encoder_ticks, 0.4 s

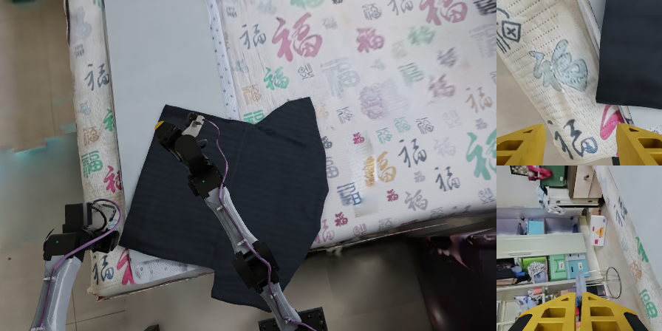R joints 19 143 130 -1 -13 83, 658 -9 249, 82 52 -24, -17 -18 -97, 0. L joints -7 112 90 -61 -1 17, 394 235 117, 12 1 -99, -40 -91 -6, 44. Camera 285 -187 1200, 21 -5 -98, -20 -98 1
2268,3671,3527,2031,1901,2997,0,1967,3319,3073,1351,2032,2243,44

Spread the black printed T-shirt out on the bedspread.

2268,3671,3526,2031,1901,2997,1,1969,3325,3063,1366,2070,2233,45
